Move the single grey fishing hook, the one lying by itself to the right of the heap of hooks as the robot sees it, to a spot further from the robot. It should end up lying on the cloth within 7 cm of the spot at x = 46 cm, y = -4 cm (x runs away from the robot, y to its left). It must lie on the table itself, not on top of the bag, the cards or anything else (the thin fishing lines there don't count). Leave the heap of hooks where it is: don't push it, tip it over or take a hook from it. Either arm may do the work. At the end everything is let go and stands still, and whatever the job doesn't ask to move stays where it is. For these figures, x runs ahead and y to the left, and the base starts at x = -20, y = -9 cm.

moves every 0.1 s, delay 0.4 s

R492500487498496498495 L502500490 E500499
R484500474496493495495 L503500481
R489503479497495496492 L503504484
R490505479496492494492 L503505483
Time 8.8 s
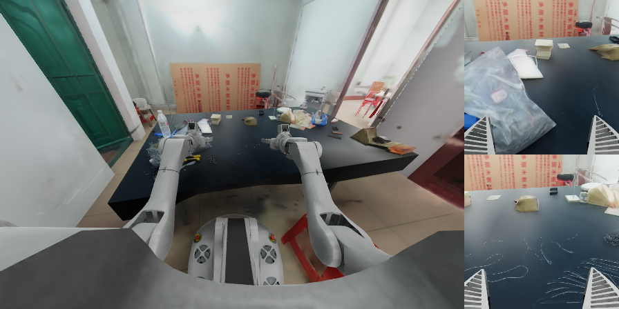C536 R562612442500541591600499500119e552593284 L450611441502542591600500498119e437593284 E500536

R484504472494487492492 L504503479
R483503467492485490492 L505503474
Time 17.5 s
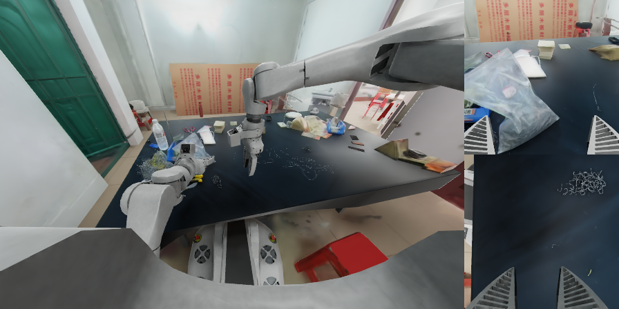C536 R519609367500600500470500595051e586509325 L461605387501542591600500499119e444600239 E500536

B516506500
B511505500
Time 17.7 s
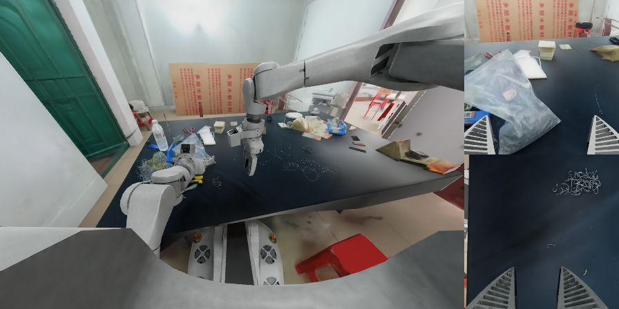C536 R518609368500600500471500596051e584509325 L460605388502542591600500498119e441601240 E500536

B507504500
hold
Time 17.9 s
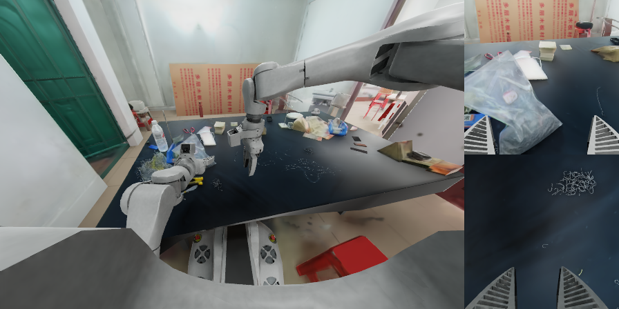C536 R521605368500600500472500596051e587505325 L463602389503542591600500497119e443597241 E500536

hold
hold
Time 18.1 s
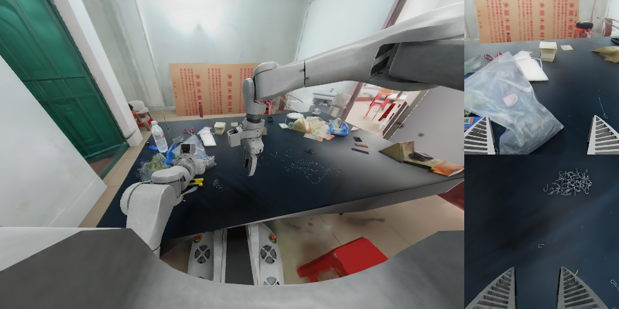C536 R523603366500600500472500596051e589503322 L465599386503542591600500497119e446595238 E500536

hold
hold
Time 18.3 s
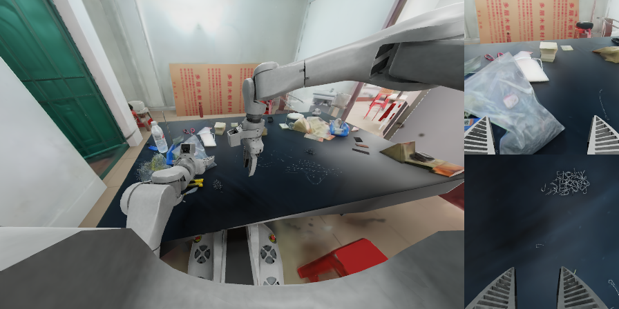C536 R523603365500600500472500596051e589503322 L465599386503542591600500497119e446595238 E500536

R499511500500500501495
R498522499500500501495
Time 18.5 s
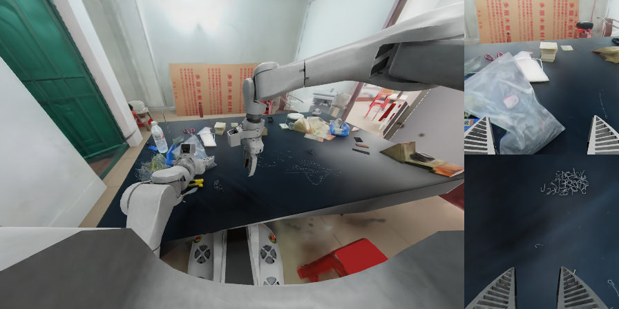C536 R524603365500600500472500596051e589503321 L465599386503542591600500497119e446595237 E500536

R498534497500500500492
R498539496500500500492
R499533496499501500492
R500530497
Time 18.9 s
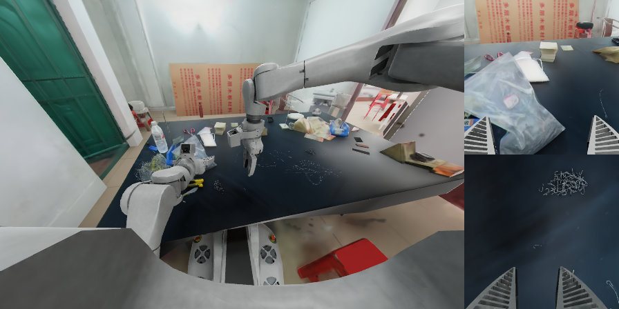C536 R523606365499600501472499596046e589505322 L465599385503542591600500497119e446595237 E500536

R499528498
R499526496
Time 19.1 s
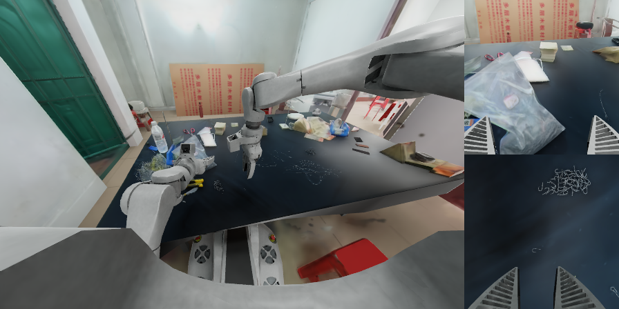C536 R522613365499600502471498596038e589509322 L465599385503542591600500497119e446595237 E500536

R499522497
R499515497
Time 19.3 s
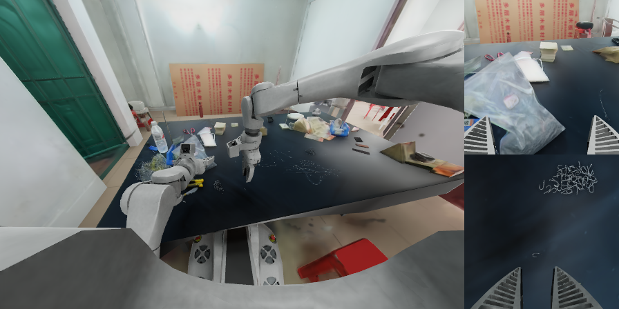C536 R522618365499600501472498596035e589512322 L465599385503542591600500497119e446595237 E500536

R499513497
R499512498
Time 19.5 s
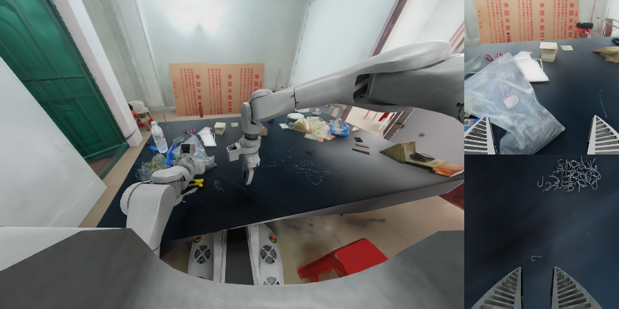C536 R522623365499600501472499596035e588515323 L465599385503542591600500497119e446595237 E500536

R499511498
R499510498
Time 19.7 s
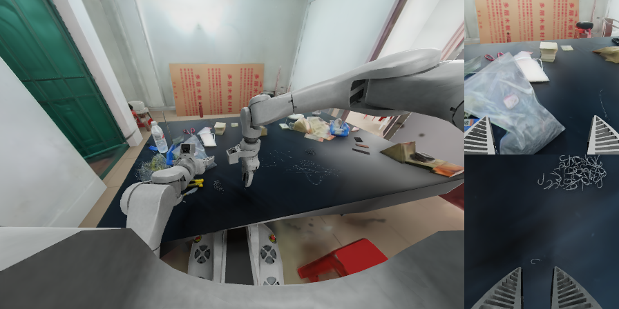C536 R522626365499600501472499596035e587517323 L465599385503542591600500497119e446595237 E500536

R500510498
R500510498
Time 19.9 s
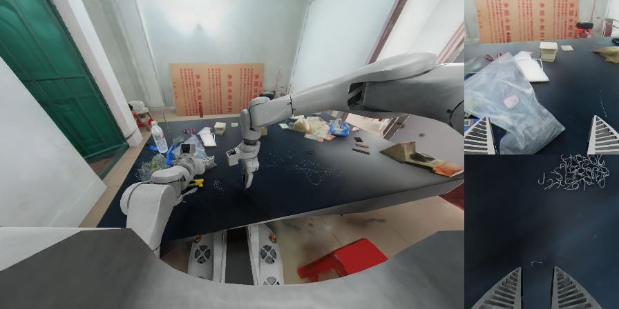C536 R522628365499600501472499596035e587518323 L465599385503542591600500497119e446595237 E500536

R499509498
R499507498
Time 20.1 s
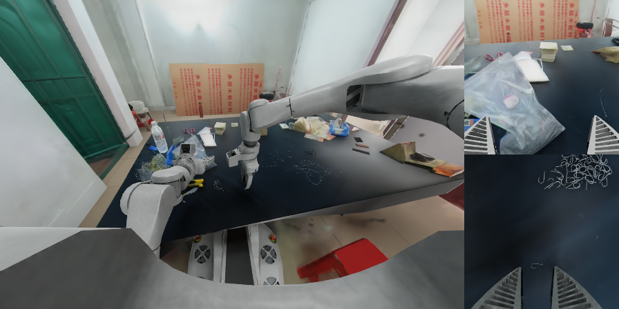C536 R522629365499600501472499596035e587519323 L465599385503542591600500497119e446595237 E500536

R500505498
R500504499
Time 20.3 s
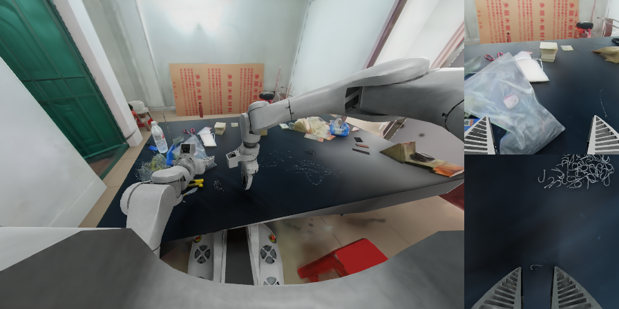C536 R522630365499600501472499596035e587520323 L465599385503542591600500497119e446595237 E500536

R500503499
R500503498
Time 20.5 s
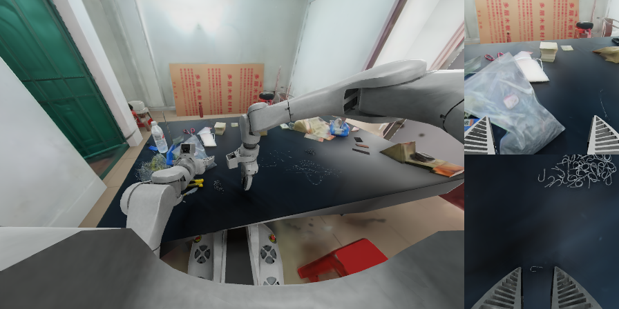C536 R521631365499600501472499596035e587520323 L465599385503542591600500497119e446595237 E500536

R500502498
R500502498
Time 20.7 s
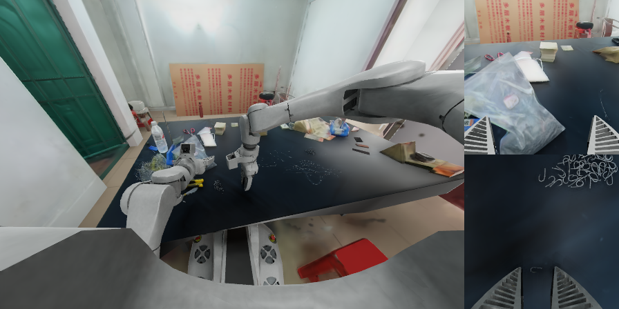C536 R522632365499600501472499596035e586521323 L465599385503542591600500497119e446595237 E500536

hold
hold
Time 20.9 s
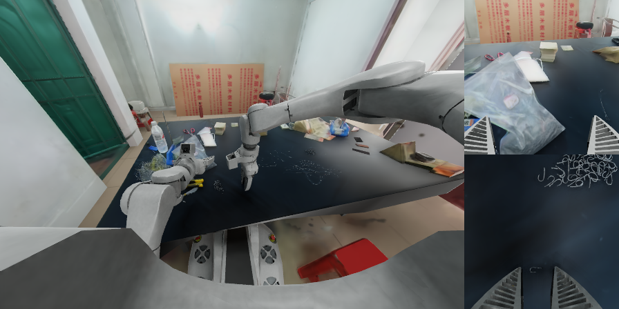C536 R522632365499600501472499596035e586521323 L465599385503542591600500497119e446595237 E500536

hold
hold
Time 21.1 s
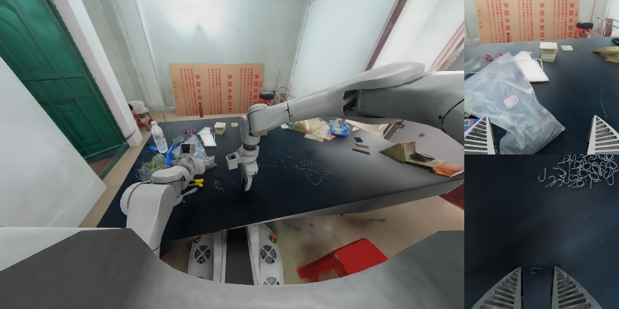C536 R521632364499600501472499596035e586521323 L465599385503542591600500497119e446595237 E500536

R500501500501500500495
R501503500501500500495
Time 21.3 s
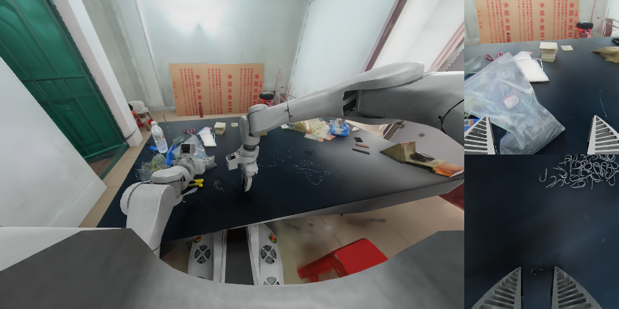C536 R521632364499600501472499596035e586521323 L465599385503542591600500497119e446595237 E500536

R501503500500500500492
R501503501500500499494
R500503501
R499502499
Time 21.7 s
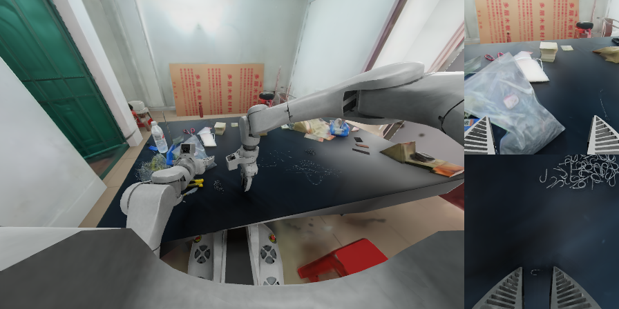C536 R521633364499600501472498596030e587521323 L465599385503542591600500497119e446595237 E500536

R500502499
hold
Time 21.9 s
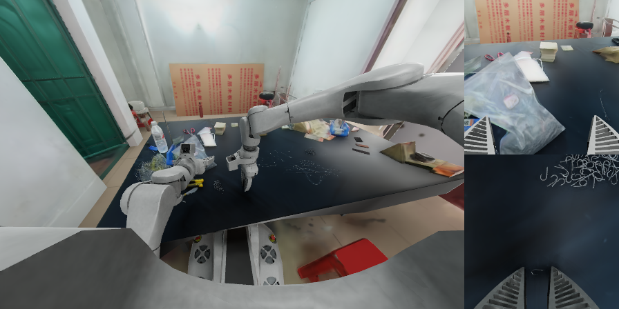C536 R522633364499600501472498596024e586522323 L465599385503542591600500497119e446595237 E500536

R500502500
hold
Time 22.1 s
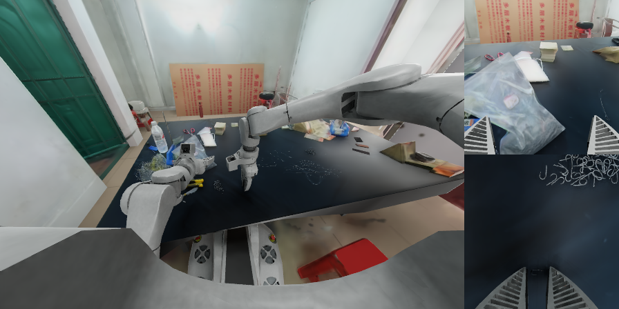C536 R522634364499600501472499596024e586522323 L465599385503542591600500497119e446595237 E500536

R499501501
R499501501
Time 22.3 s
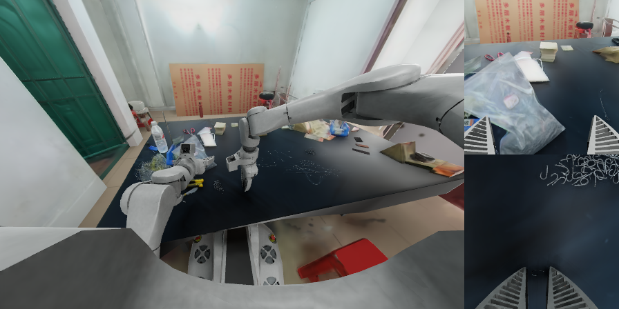C536 R522634364499600501472499596024e586522323 L465599385503542591600500497119e446595237 E500536

R499502501
R499502501
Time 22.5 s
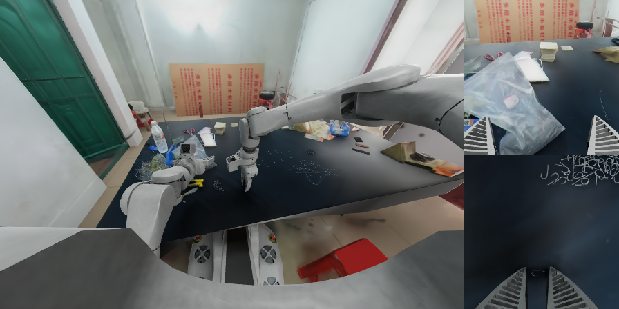C536 R522635364500600501472499596024e586522323 L465599385503542591600500497119e446595237 E500536

R499502501501500500495
R499502501501500500495
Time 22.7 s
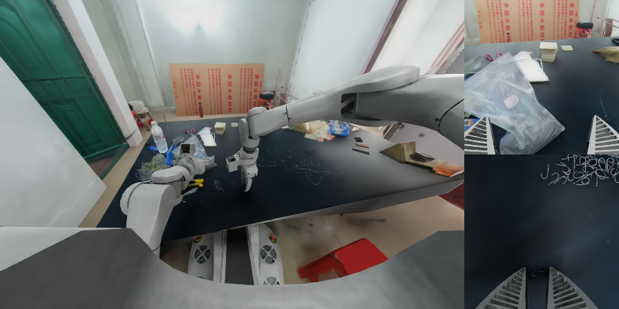C536 R522635364500600501472499596024e586522323 L465599385503542591600500497119e446595237 E500536

R499500501501500501492
R500499503501500501492
R500498503501500500493
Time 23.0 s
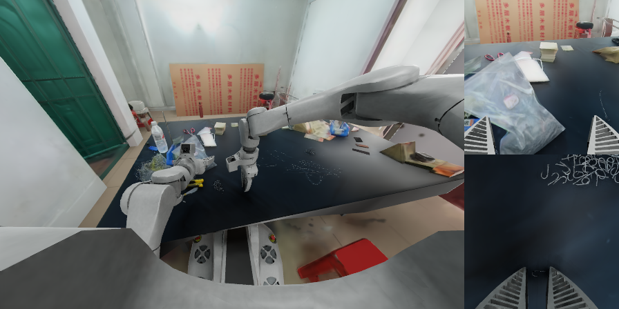C536 R522635364500600501472499596023e586522323 L465599386503542591600500497119e446595237 E500536

R499498502500500500494
R499498501500500500495
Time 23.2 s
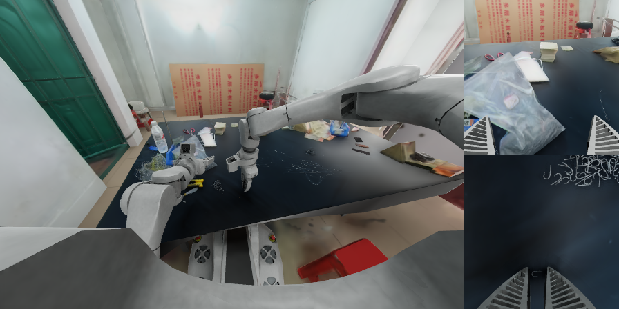C536 R522635363500600501471499596017e586522323 L465599386503542591600500497119e446595237 E500536

R499498501500500500495
R498495501500500500506
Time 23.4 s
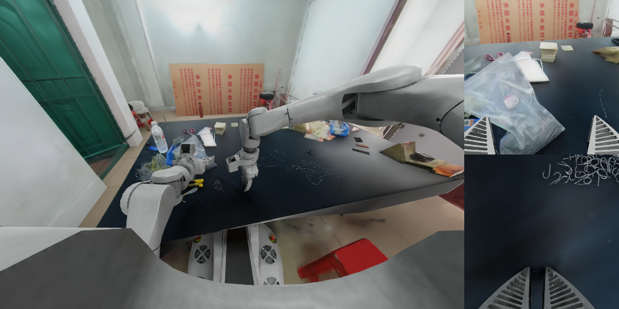C536 R517639364499600501470499596015e582527323 L460604385501542591600500499119e442600236 E500536

R498491501
R499483502
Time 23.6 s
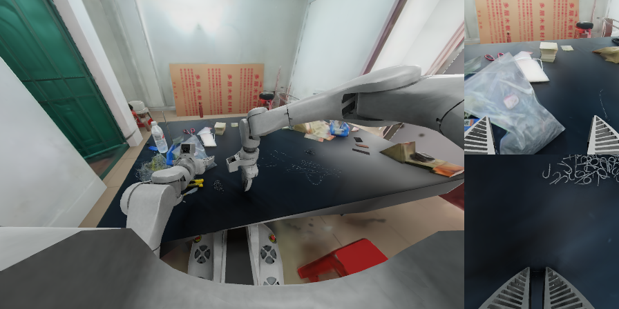C536 R517639364499600501471499596015e582527323 L460604385501542591600500499119e442600236 E500536

R499478501
R498484503
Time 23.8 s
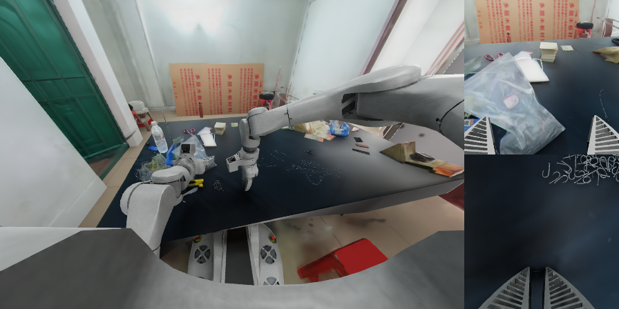C536 R517639364500600501470499596015e582527323 L460604385501542591600500499119e442600236 E500536

R498492503
R499496501
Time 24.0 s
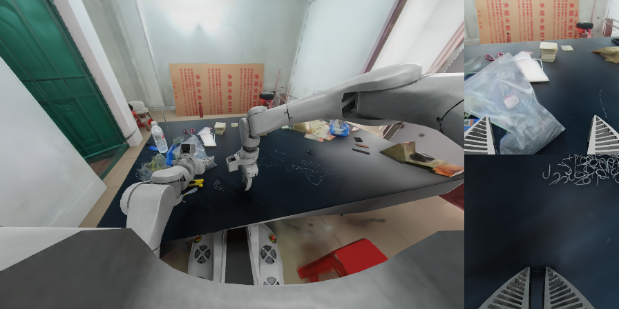C536 R517637363500600501470499595015e582525324 L460604385501542591600500499119e442600236 E500536

R498496501
R498496501
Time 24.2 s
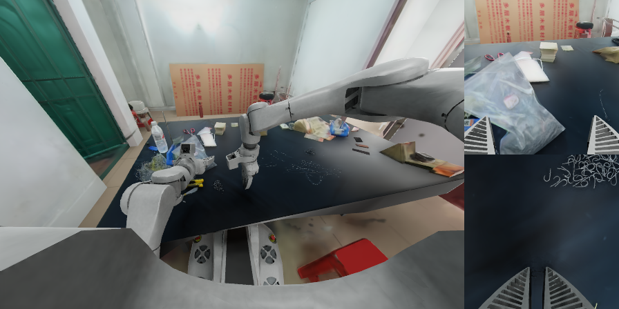C536 R517634364500600501470499595015e582524324 L460604385501542591600500499119e442600236 E500536

R499498501
hold
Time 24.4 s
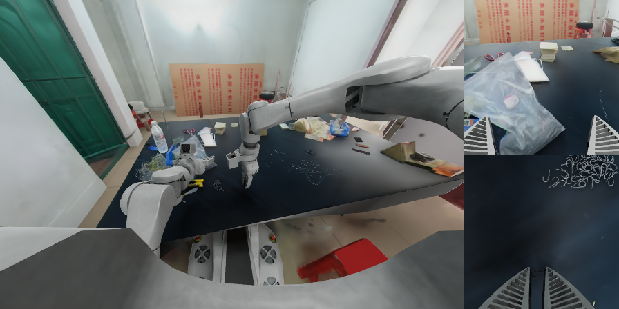C536 R517634364500600501470499595015e582523324 L460604385501542591600500499119e442600236 E500536

hold
hold
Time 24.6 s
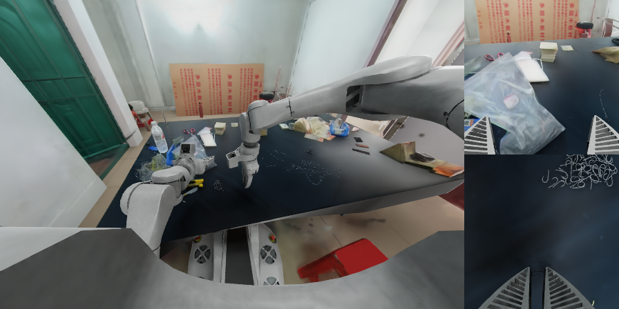C536 R517633364500600501470499596015e582523324 L460604385501542591600500499119e442600236 E500536

hold
R500500500500500500495
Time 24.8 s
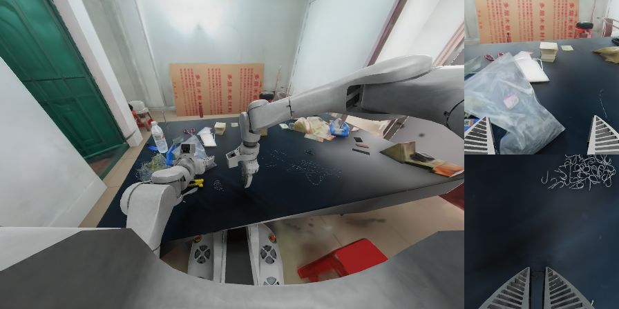C536 R517633364500600501470499596015e582523324 L460604385501542591600500499119e442600236 E500536

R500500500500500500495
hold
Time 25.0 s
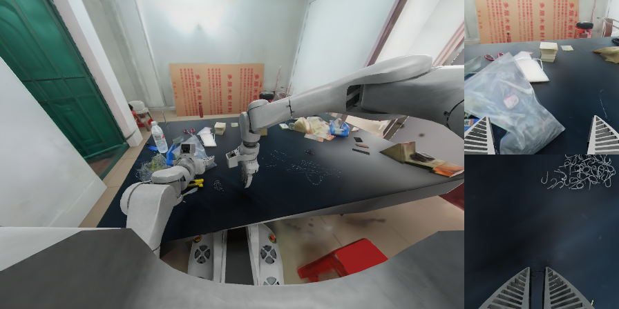C536 R517633364500600501471499596009e582523324 L460604385501542591600500499119e442600236 E500536

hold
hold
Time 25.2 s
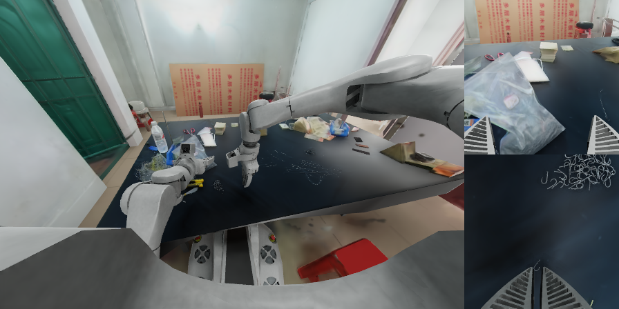C536 R517633364500600501471499596003e582523324 L460604385501542591600500499119e442600236 E500536

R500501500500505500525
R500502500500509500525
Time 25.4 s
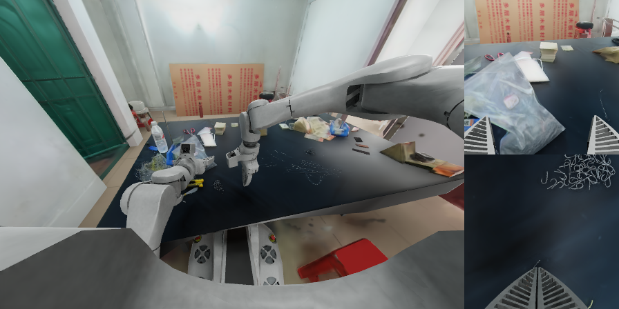C536 R517633364500600501471499596000e582523324 L460604385501542591600500499119e442600236 E500536

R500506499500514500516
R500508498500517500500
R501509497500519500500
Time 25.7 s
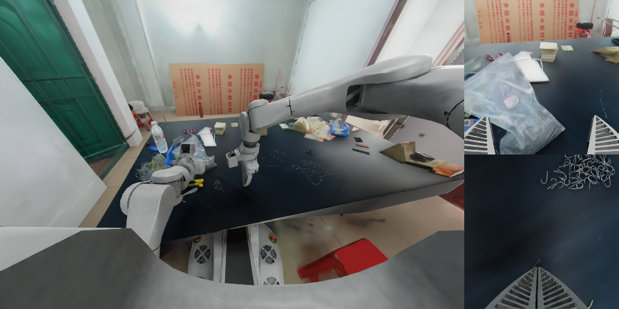C536 R516632364499600501473499596009e582523324 L460604385501542591600500499119e442600236 E500536

R502509496499519500500
R502510495499518499500
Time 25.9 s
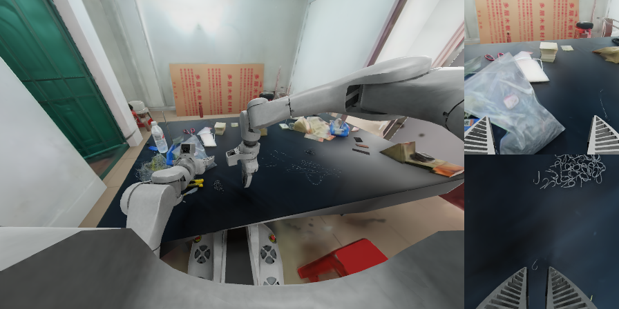C536 R516632365499600502482498598023e581525324 L460604385501542591600500499119e442600236 E500536

R502511496499518499500
R501511495498519499500e488510501
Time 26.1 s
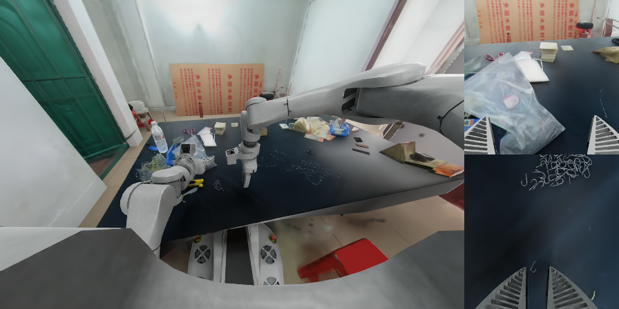C536 R516633365499600503495497600023e580528324 L460604385501542591600500499119e442600236 E500536

R502512494498519499500e489495503
R502506502501515499500
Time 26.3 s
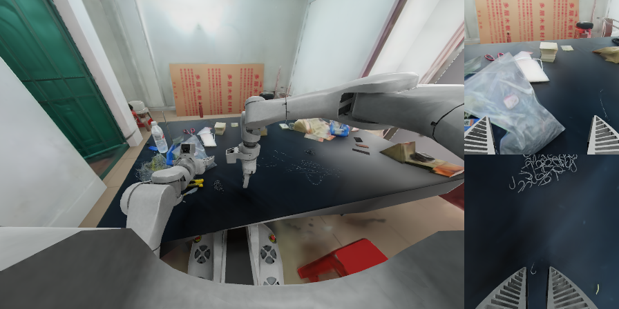C536 R516633365499600503509497600023e578532324 L460604385501542591600500499119e442600236 E500536

R502501507502512499500
R502501502500507500500
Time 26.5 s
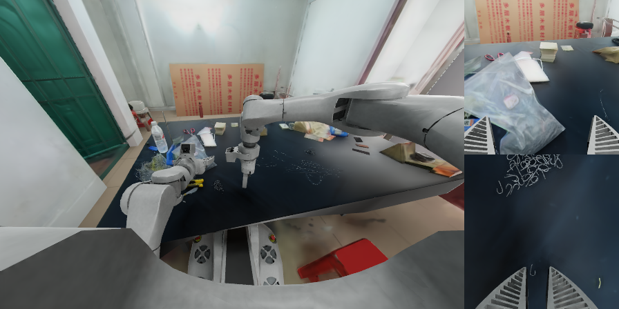C536 R515635364499600501522499598023e576534324 L460604385501542591600500499119e442600236 E500536

R502501502
R502502501
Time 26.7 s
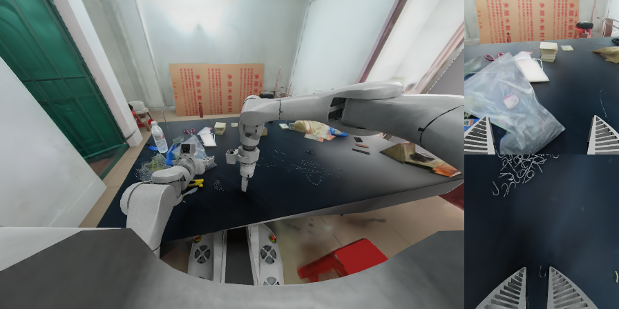C536 R515637363500600501533499594023e574533324 L460604385501542591600500499119e442600236 E500536

R502502501
R501502501
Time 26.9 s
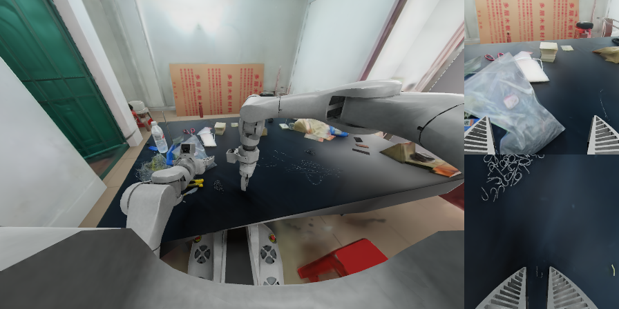C536 R515637364499600501539499592023e574533324 L460604385501542591600500499119e442600236 E500536

R501502501
hold
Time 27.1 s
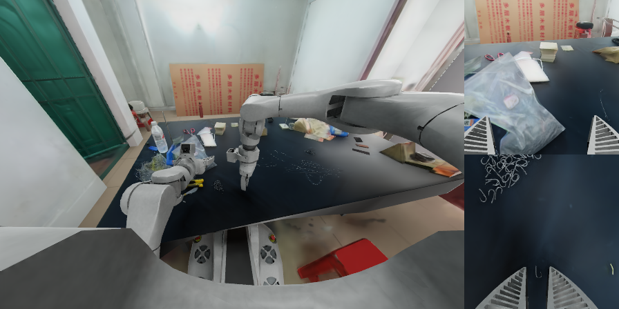C536 R515637364499600501539499592023e574533324 L460604385501542591600500499119e442600236 E500536

hold
R500503501501499499495
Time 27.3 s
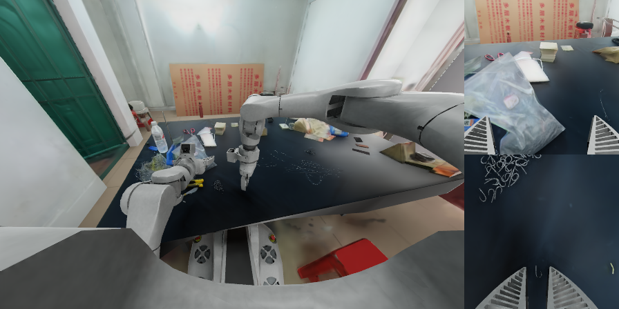C536 R516637364500600501539499592023e574533324 L460604385501542591600500499119e442600236 E500536

R500504501501499499495
R500504499500500500492
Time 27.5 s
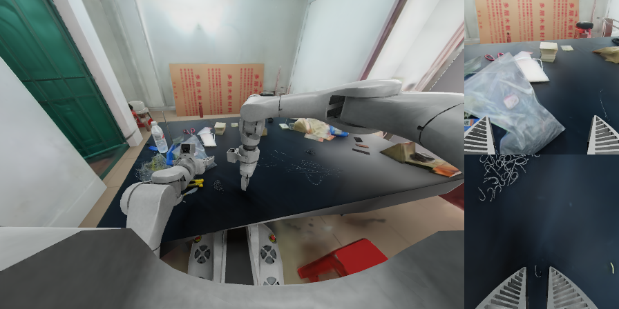C536 R516637364500600501539499592023e574533324 L460604385501542591600500499119e442600236 E500536

R500505498e501488502
R500505498e500484502
R497498506
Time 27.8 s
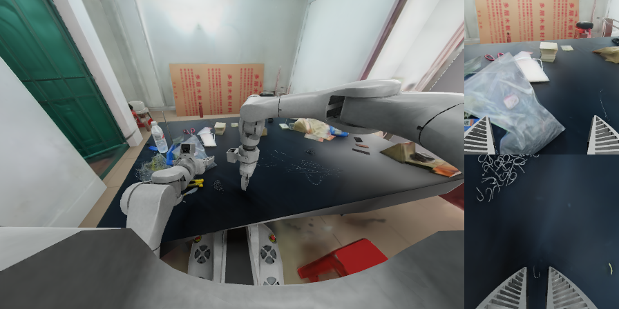C536 R516637365500600502538498592018e574533324 L460604385501542591600500499119e442600236 E500536

R498499504
R499501500
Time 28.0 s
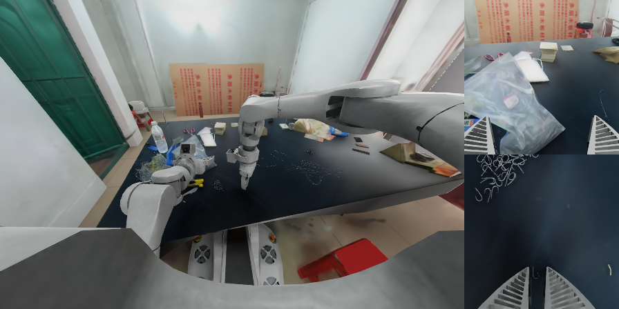C536 R517639363501600501539499592014e574531325 L460604385501542591600500499119e442600236 E500536

R500501499e498484502
R500502499e497480502
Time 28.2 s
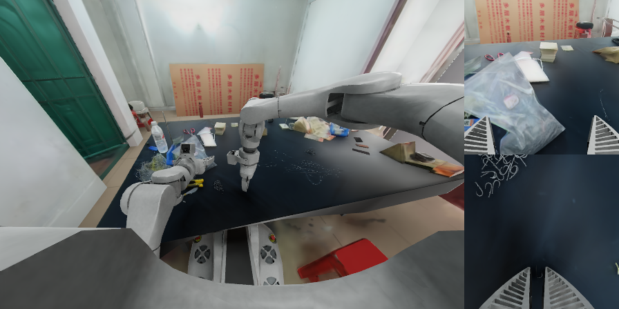C536 R516639364500600502538498592014e574529325 L460604385501542591600500499119e442600236 E500536

hold
R499501501
